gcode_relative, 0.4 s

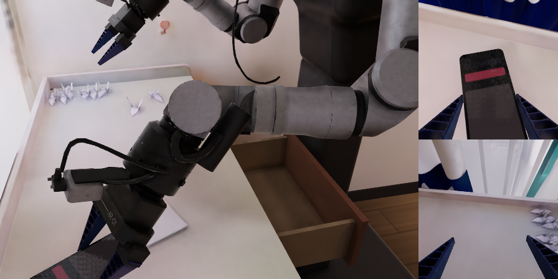R 533 -204 189, 79 15 -60, 17 -99 -3, 103. L 560 381 75, 67 20 -71, 29 -96 0, 78. Camera 478 771 516, -21 -82 -53, -97 24 0

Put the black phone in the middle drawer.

T2 G91 G1 X0.4 Y0.0 Z0.1 A0.0 B0.0 C0.0 S37.8
